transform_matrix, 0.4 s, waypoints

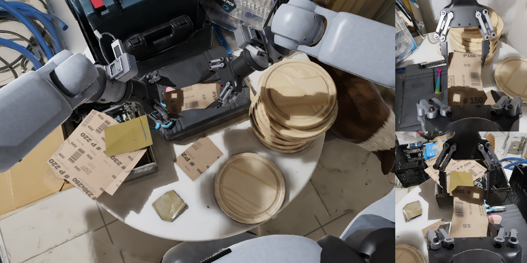R 460 -167 218, 14 63 -76, 98 -21 0, 75. L 472 -103 217, -14 -65 -75, -98 21 1, 90. Camera 129 13 1021, 29 -15 -94, -44 -90 0
right matrix: 0.162 0.977 0.141 0.460 0.746 -0.215 0.630 -0.167 0.645 0.003 -0.764 0.218; gripper: 0.075
left matrix: -0.152 -0.978 -0.143 0.472 -0.730 0.209 -0.651 -0.103 0.666 0.005 -0.746 0.217; gripper: 0.090

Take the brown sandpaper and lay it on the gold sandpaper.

right matrix: 0.163 0.976 0.142 0.460 0.746 -0.216 0.630 -0.167 0.646 0.003 -0.763 0.217; gripper: 0.034
left matrix: -0.157 -0.978 -0.137 0.472 -0.730 0.209 -0.651 -0.106 0.665 -0.003 -0.747 0.213; gripper: 0.048
